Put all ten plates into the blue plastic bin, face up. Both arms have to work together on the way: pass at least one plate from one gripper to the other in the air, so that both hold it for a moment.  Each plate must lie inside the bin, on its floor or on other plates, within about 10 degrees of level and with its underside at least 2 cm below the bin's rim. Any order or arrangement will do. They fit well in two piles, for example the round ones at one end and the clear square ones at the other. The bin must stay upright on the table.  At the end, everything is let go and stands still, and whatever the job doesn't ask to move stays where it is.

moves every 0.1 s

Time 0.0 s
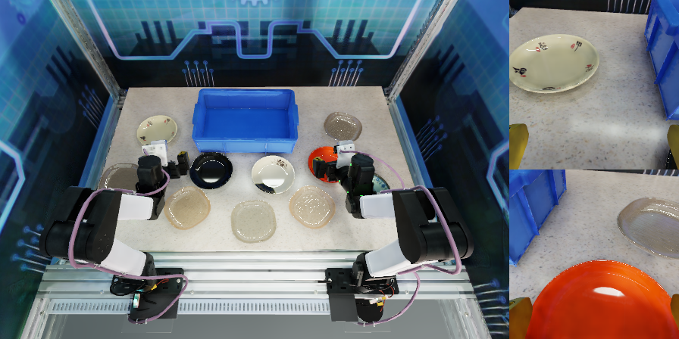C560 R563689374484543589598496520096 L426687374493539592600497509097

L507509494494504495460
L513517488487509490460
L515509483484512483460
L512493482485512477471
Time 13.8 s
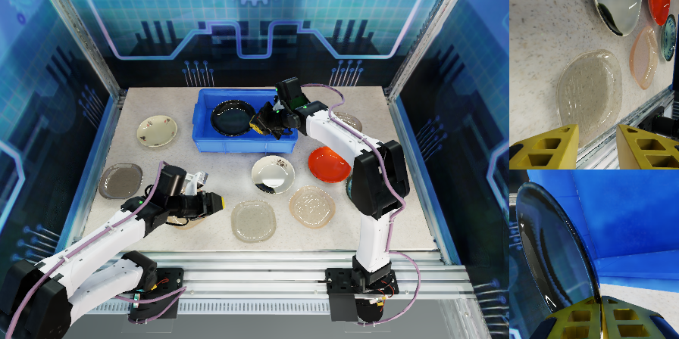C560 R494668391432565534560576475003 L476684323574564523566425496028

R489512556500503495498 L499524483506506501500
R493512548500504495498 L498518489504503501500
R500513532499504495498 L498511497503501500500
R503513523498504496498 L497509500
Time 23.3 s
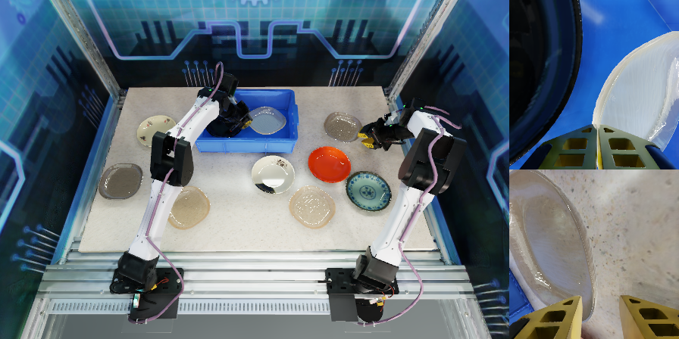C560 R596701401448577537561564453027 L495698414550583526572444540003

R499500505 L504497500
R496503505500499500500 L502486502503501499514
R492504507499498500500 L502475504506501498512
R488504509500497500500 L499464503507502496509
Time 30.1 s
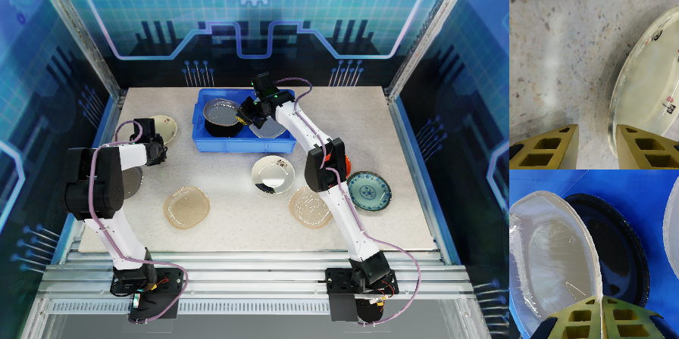C560 R483691415439573531566569469002 L411703391485578560482438576028

R497518496 L499495504
R497518496 L498500507
R497516497 L496502511
R497497499501499501514 L495503515
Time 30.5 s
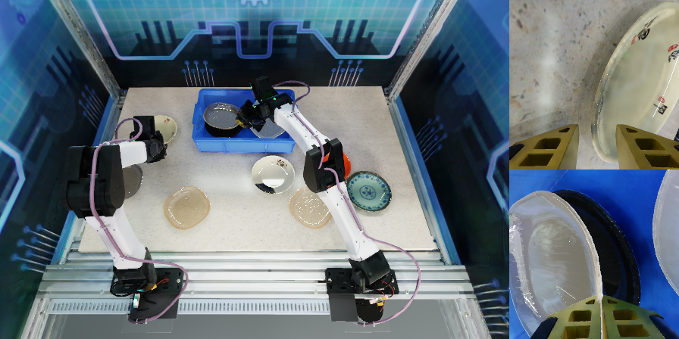C560 R482695414440574529567567468003 L411702394485578561481437575028

R497477502505499503512 L495503515
R503465499505499504509 L497503510499500500472
R509457494504499503500 L499502505499501500473
R513434494506499506500 L500503499497501500490
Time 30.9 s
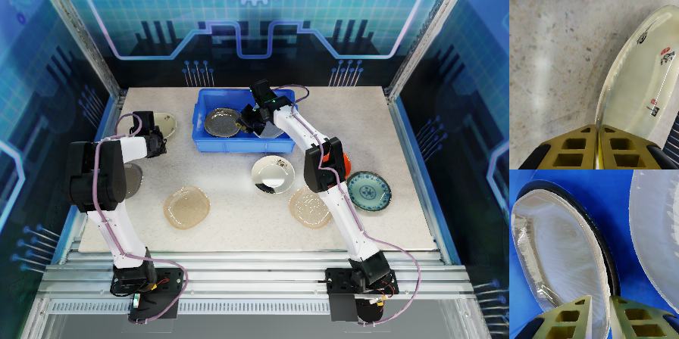C560 R483698411441576526568565466014 L409701399484576563481435574003

R514406499511500509500 L500508493495501500500
R520385501516502512500 L501499489494501500500
R530377502519505513500 L501488487495501500500
R550410484514510509500 L502461487498502501498
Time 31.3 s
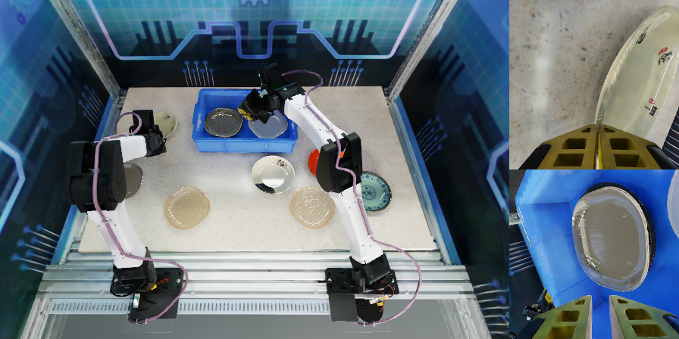C560 R488674409436569534562573471014 L409701399484577562481436574003

R564444467509513505500 L504434487501503501498
R573477452503515502514 L515410494506510502498
R573489454504517501514 L526395504512517503498
R573492457505518501508 L551428507507529503498
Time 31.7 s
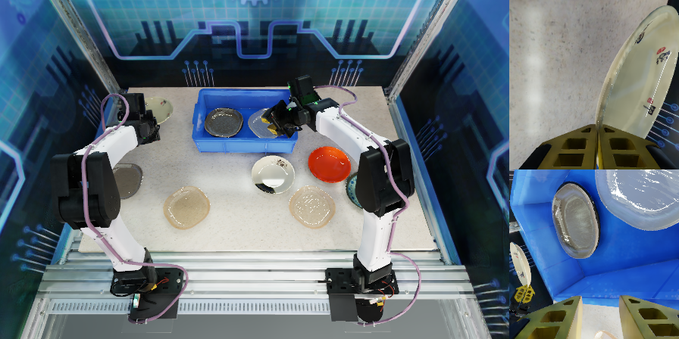C560 R510672391440571538558571460027 L411677400487571569487430570003

R574492457506518500500 L572469505500538503498
R573491457507518500500 L593499501494546503498
R573493455507518499500 L600509498493550503498
R572497452505517498500 L598508499494551503498
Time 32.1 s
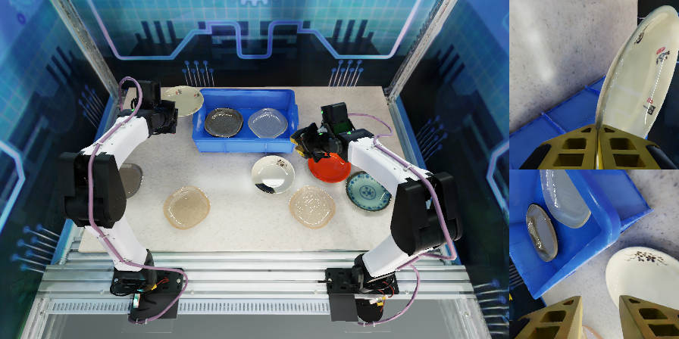C560 R530675376447572545552569451027 L433673403510572569514430570003

R572502450504516498500 L596503498496552502498
R571506448503514497500 L595499499498551501498
R569509445502513496500 L595499497498551501498
R565511441501510496500 L588499497499547501498
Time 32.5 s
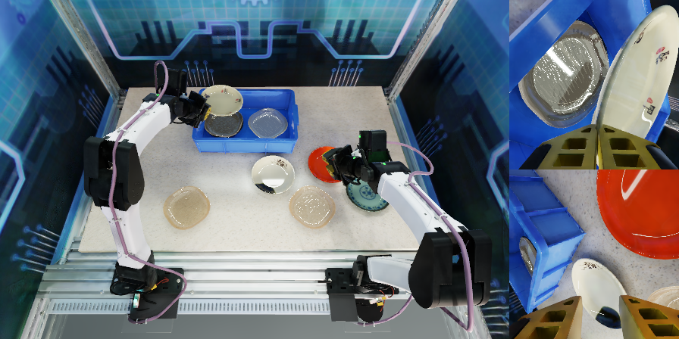C560 R556678359460572556542569441027 L464673409541573554550432554003

R561514437499507496500 L582499496499543500498
R560516437499507496500 L568498495499535500498
R558518438499507496500 L557498495499529499498
R553522442496508499500 L542498493499522499498
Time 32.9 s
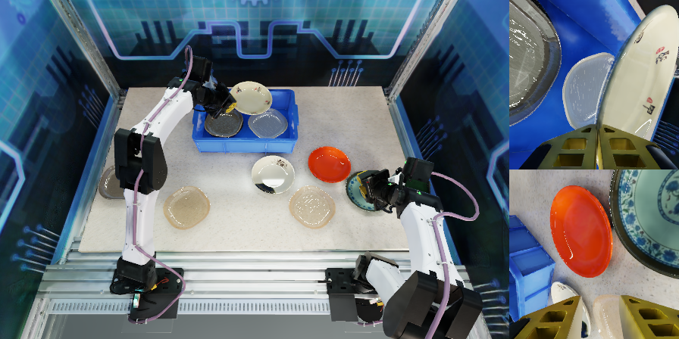C560 R581681343475574563533568434027 L484671414556571542564431533003

R548525446493508502500 L531498492499517499498
R533522455494505503500 L520500489497512499498
R521517463496502503500 L514501487497508499498
R511509473499500502500 L511501486496506499498
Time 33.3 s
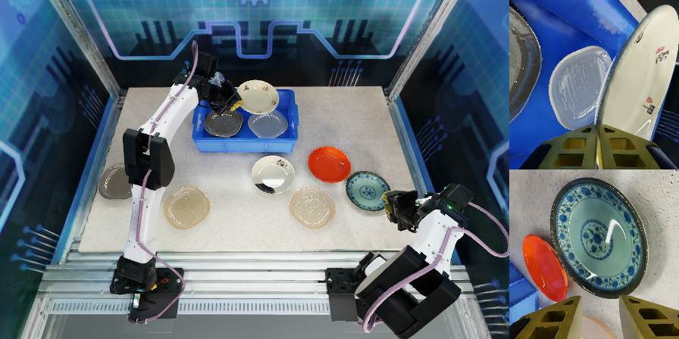C560 R598687330483577561521563426027 L487671415559571538567430527003

R507506478500500502500 L511502486497506499498
R501504485 L511501487497506498498
R495501491 L511500488497505498498
R491499495501497501500 L510500489497504498498
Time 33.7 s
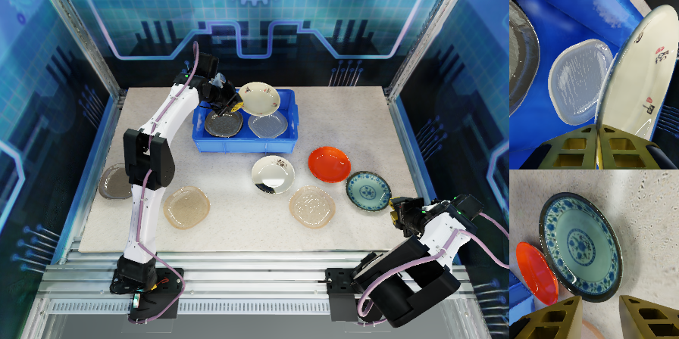C560 R601688327484578561520563425027 L489671413560571535567431526003

R491498496501498502500 L507500492498503499498
R491498496 L503500496
R492498496
R493498497
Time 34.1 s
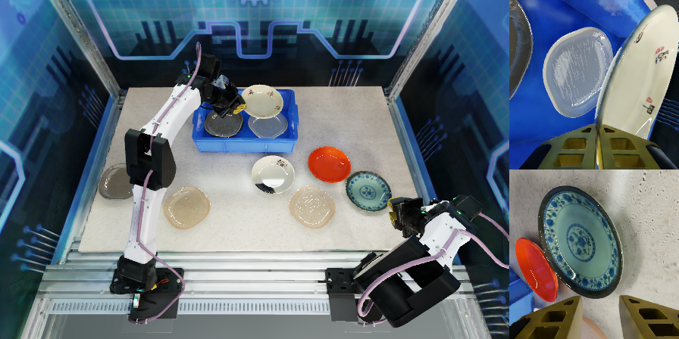C560 R600688327482578560520563425027 L490671411562571533567430526003

R495498498 L498499501
R497499498 L498499501
R498501499 L498499501
R499502499 L498499501
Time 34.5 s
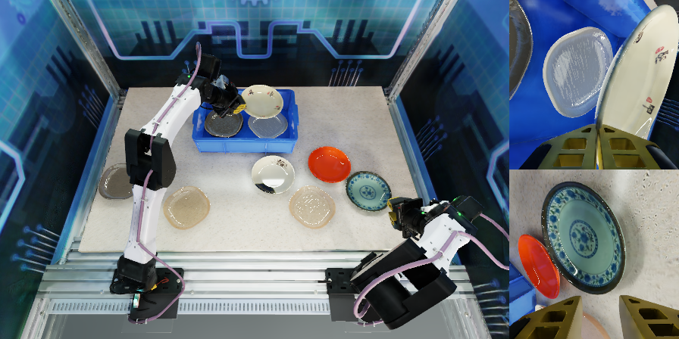C560 R599687326482577561521564426027 L490671411562571533567430526003

R499503499 L498499501
R499502499
R499502499
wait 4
R509505508503501496500 L503507501499500500498
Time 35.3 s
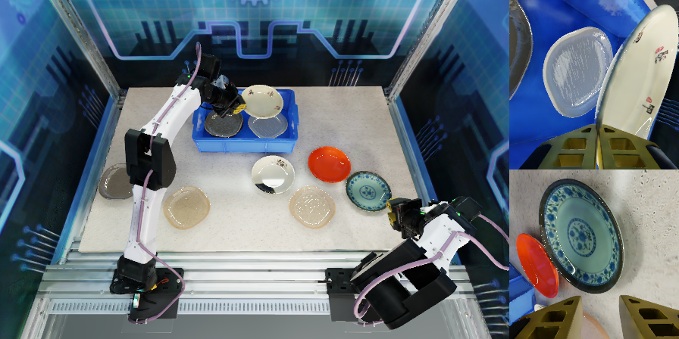C560 R599688326482577561520564426027 L490671411562571533567430526003

R516511515505502492500 L505515501498501501498
R510525515504501494500 L510533502495502502498
R504536514501501498500 L514552504493502503498
R500534510499500500500 L516559503492503503498
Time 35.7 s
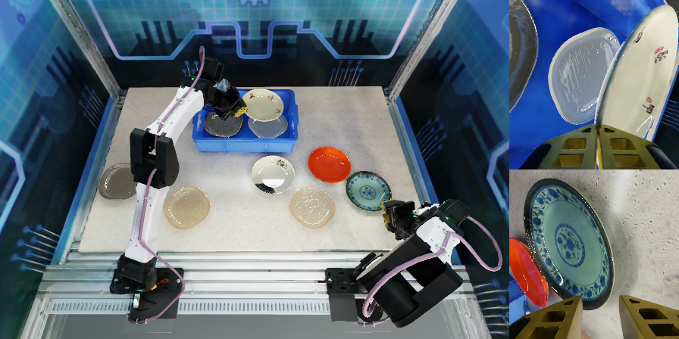C560 R598697328481576562521564426027 L492680412561574529568432528003

R502526508498501500500 L517556500492503503498
R508511508500501497500 L514536501496502502498
R509505507500502496500 L511520503
R508503505500502497500 L507507503
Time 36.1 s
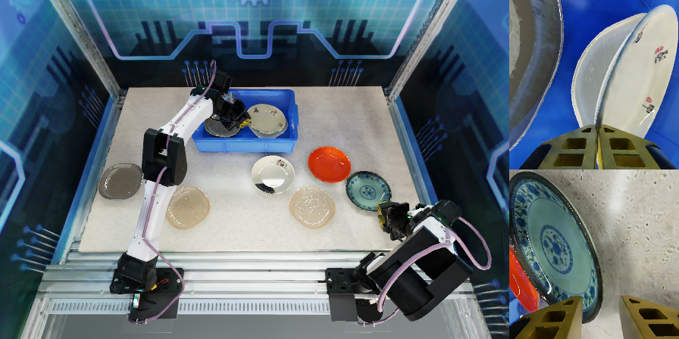C560 R598700329480576562521565427027 L495692411560577522570436532003

R506503503499502498500 L505504504
R509503504499503497500 L505504504
R511502505499504497500 L505504504
R508504509499503498500 L505504504
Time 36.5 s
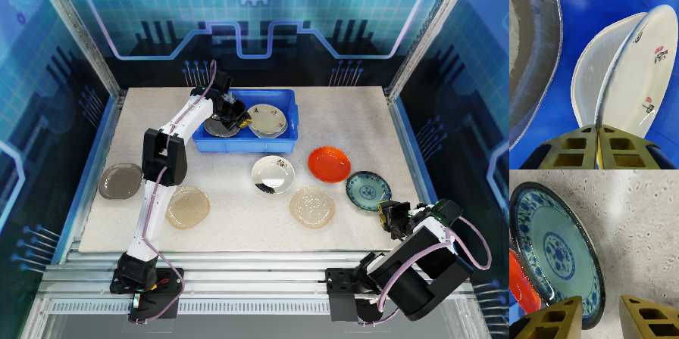C560 R599701330482576563520565427027 L495692411560577522570436531003

R503506512499503499500 L505504504
R499506514499501499500 L504504504
R498505514499500499500 L503504504
R500504511498501499473 L502492504502500499514
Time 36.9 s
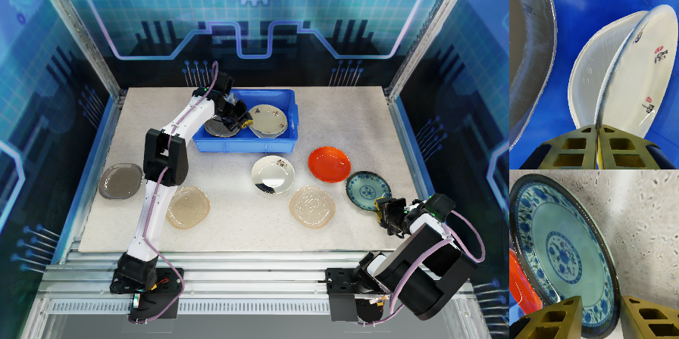C560 R597702333481576562521565427019 L496693411560577523570436530004

R503503508498501498473 L501479503504501499511
R502503503498502500490 L496469499504501498508
R499506497495501502500 L491465492502501497500
R497498494495502503500 L486446494505500494500
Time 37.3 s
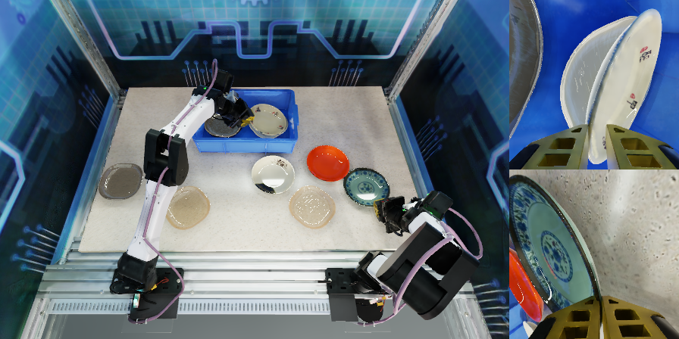C560 R596702335480576562521566427003 L496691412561576524570435529014

R494489492495503504500 L483424497509500490500
R498462500499505501498 L471403497514495488500
R503438509504507497498 L457394494517489487500
R491427528508502495498 L439419473513482489500
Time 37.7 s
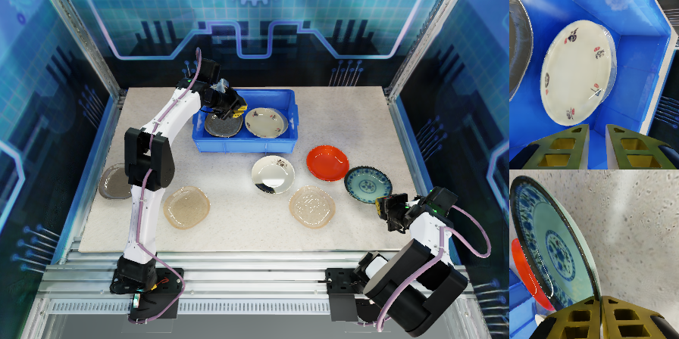C560 R595691335482575564519567428003 L488671410565568534563427526014

R475428540510497495498 L431444457510477491500
R452454545503491500498 L426470447507473494514
R443474546498490503498 L425479450507471496514
R441478549498490502498 L424483453509469497508
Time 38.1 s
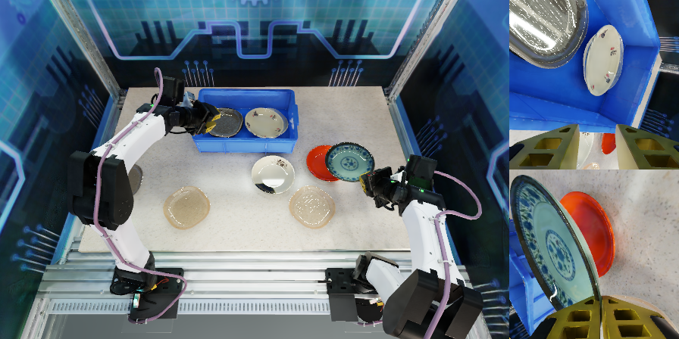C560 R576679347470573561532568434003 L467666390557565550553424538027

R443472555502491500498 L422484454510468498500
R444464562507491499498 L422489453511468499500
R443460567511491499498 L423495452511468500500
R440465567511490499498 L425504451510468501500
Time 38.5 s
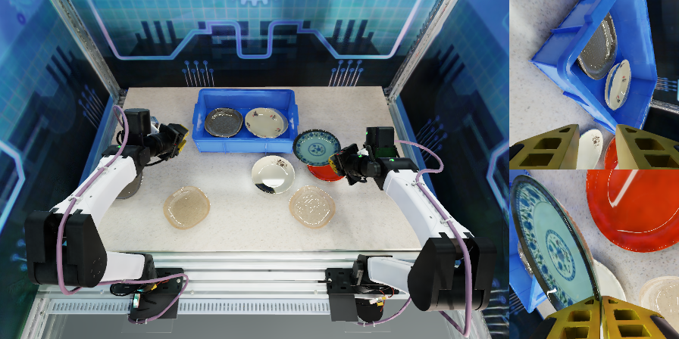C560 R554674360459575552543566439003 L444666373539560569540421546027

R437470565510489500498 L426510451509469501500
R435475565509489500498 L427516452509470502500
R434479565509488501498 L429521452508471503500
R433485564509488501498 L431526451508472504500
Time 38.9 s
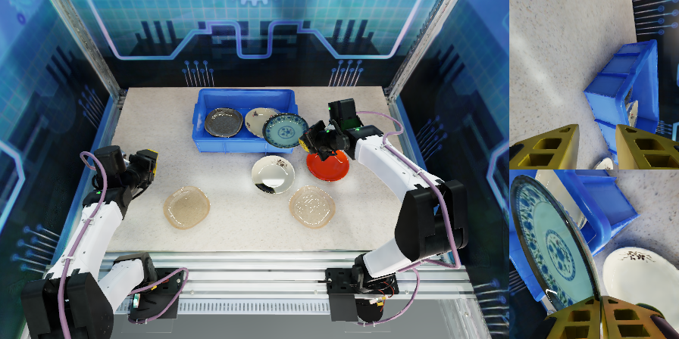C560 R532671377450574545553567448003 L422672357515556582527418551027

R432490562508487501498 L433528452507472505500
R431495559507487501498 L437528454507474506500
R430498557506486501498 L441526458506476507500
R433500550505486501498 L451523464504480507500
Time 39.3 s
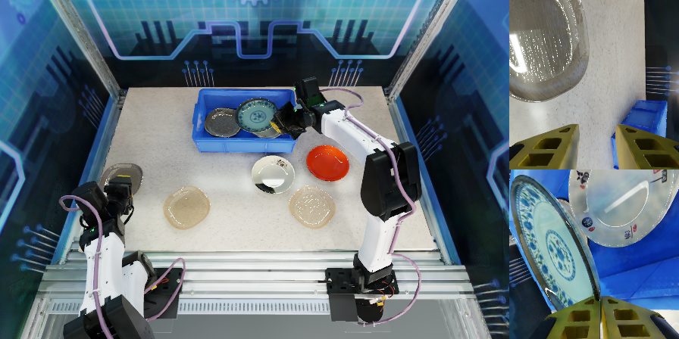C560 R510672395444572540559569458003 L400682342486553584512417554027

R437501546504486502498 L462519470503484506500
R447500538504488502498 L477520478500491502500
R455499533504490502498 L486522483498494499500
R467498523504492502498 L495517490
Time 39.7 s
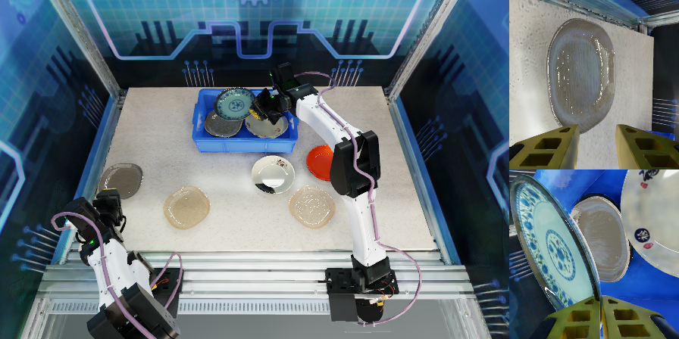C560 R494673408438570537561572467003 L391687336474553580505418556027

R475496518505494502498 L500512494
R484498509503495501498 L502507496
R489498505503497501498 L501504496
R491500503503497501498 L501505496
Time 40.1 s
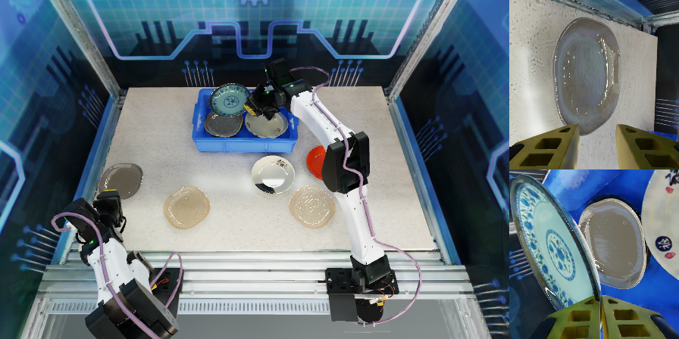C560 R491672411437569536562572469003 L391689335474554580505418557027

R492500503503498501498 L501505495
R492500503503498501498 L502505496
R491500503503498501498 L501502498
R492500503503498501498
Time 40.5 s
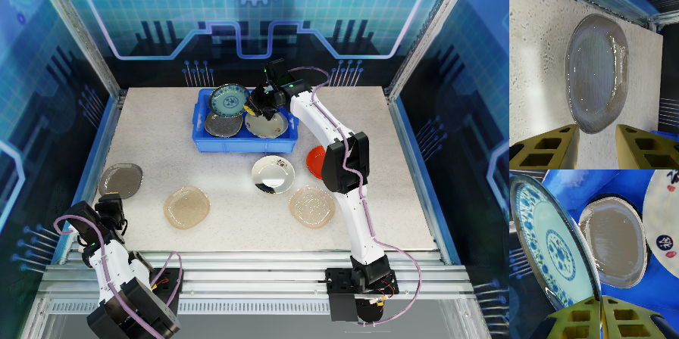C560 R490672410437569535562572470003 L391691334475555580505419558027

R493500504502498501498 L500498500
R496498505
R498495505
R500495502
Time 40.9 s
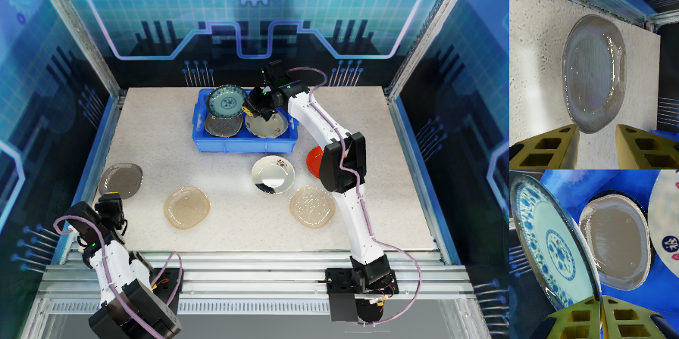C560 R489673411436569535562573471003 L391690334475554580505418557027

R501495502
R501495502
R501496502
R501496502
R501498501
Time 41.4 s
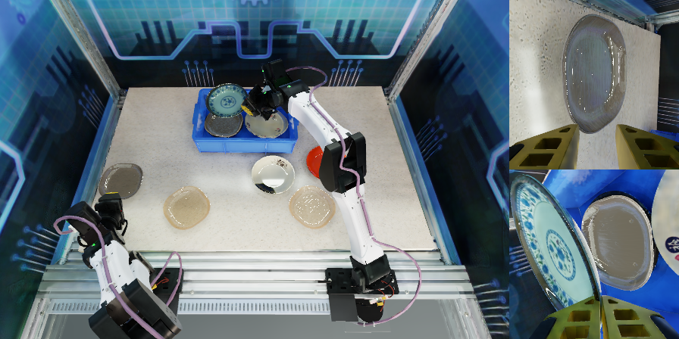C560 R488672411436568535562573472003 L391691334475554580505418557027

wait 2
R498506501 L499506503496500496500
R496514501499500499498 L498513505491501492500
R491531501496499498498 L495522510486502487500
R487549501494498496498 L493525514483502485500
R486557500492498496498 L493517515487503489500
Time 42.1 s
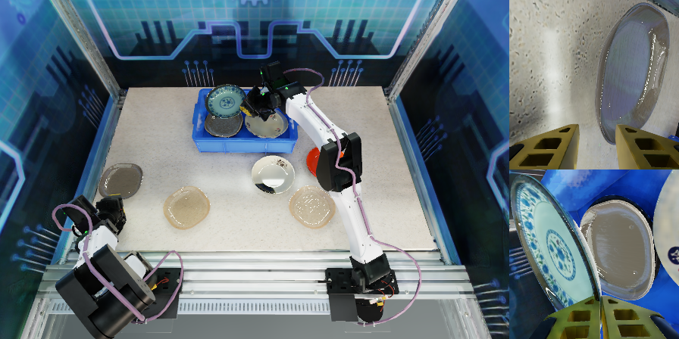C560 R487678413436568534562573472003 L391700335485570569493429570027

R486557496492498496498 L494510513492502493500
R490541495494498497498 L496500510497502498500
R492524497497499498498 L499498508
R494509499 L500497506
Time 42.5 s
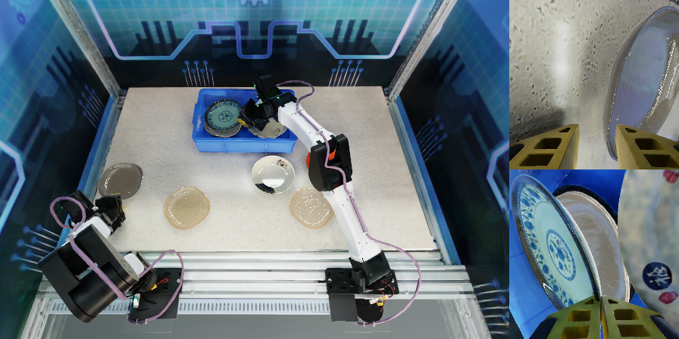C560 R484691412437572529565569468003 L389702336488574566490433573027

R496504499 L500497506
R497505498 L500497506
R498508497 L500497506
R498509497 L500499510498503499500
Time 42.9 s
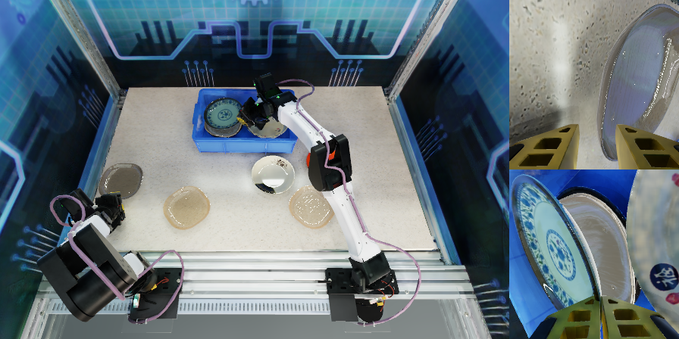C560 R484690413437572530565570469003 L389702338489574567491432573027

R498509497 L499503512497503497500
R498509497 L499505513496503497500
R498508497 L500505513496503497500
R499493499501500500514 L501502509498503498473
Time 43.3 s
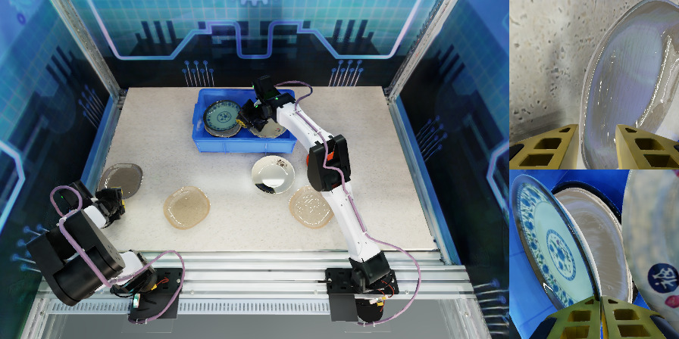C560 R483692412437572529565569469004 L389702342493576565493435575019

R500478501504500502512 L500501506499501499473
R506470497503500502509 L504504498497500498490
R512463493 L507506495496500496500
R517444490503500503500 L508498492495500495500
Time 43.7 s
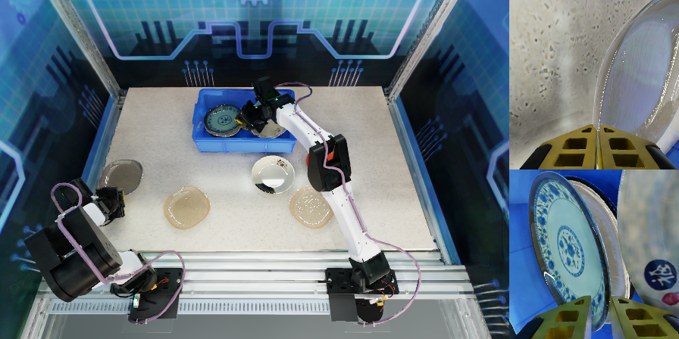C560 R483692411437573528566568468014 L389703343495576564493436576003

R520423492506499505500 L510490488495499494500
R528403492511500507500 L509461495500499498498
R539397490513501506500 L508435503505499502498
R559421475510502503500 L523427518507504503498
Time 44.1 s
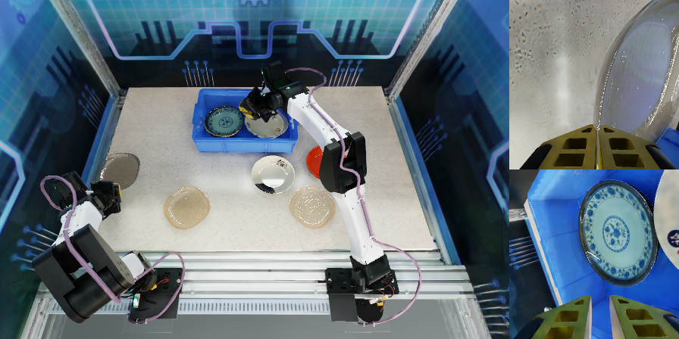C560 R489670409433567534562575475014 L391689345493573568497432573003

R572447465507503500500 L540436526504509501498
R581474455504504497514 L560468529494514496498
R581483457505504496514 L566491529487516495498
R579488458506503496508 L567496532486517496498
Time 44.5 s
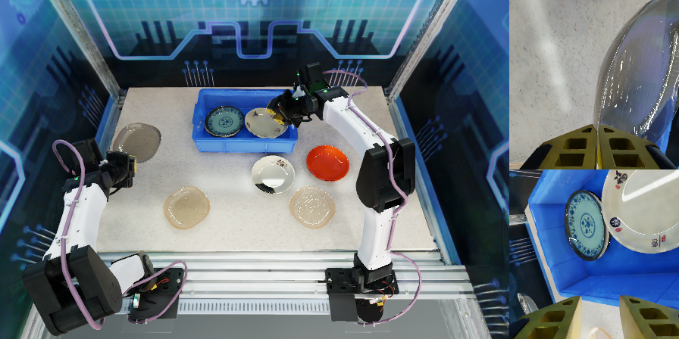C560 R514664396438569538563572472027 L411673359509572569515430570003

R577489458508503496500 L565492533488516499498
R576495457508502496500 L564486535492516501498
R574500456508502496500 L564484537495517502498
R572508457508501495500 L564491537494517502498
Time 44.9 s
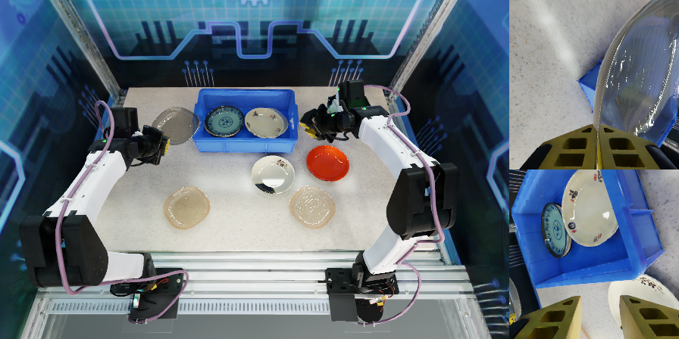C560 R539666384443570544565571472027 L435668374526575561534434567003

R571514456508501495500 L565497537493518502498
R569521456507501494500 L565504536492519503498
R568525456506501494500 L565508535493520504498
R561525459504502495500 L565513533492521505498
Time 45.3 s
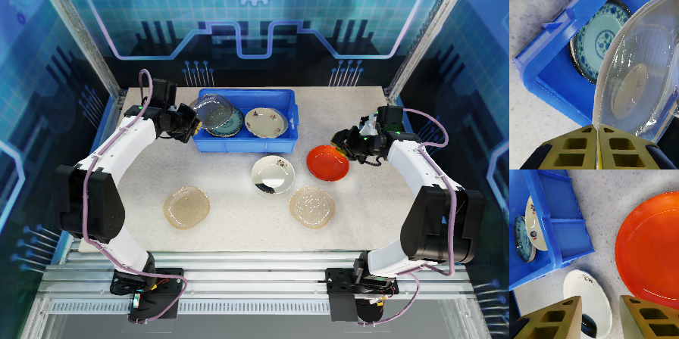C560 R564675372451571550567568469027 L459667389537577552550437559003

R556525461503502496500 L565517531492522505498
R544528466500502498500 L562518530492521504498
R535532469497501500500 L558518527492519504498
R521524475497500501500 L548516522494516503498
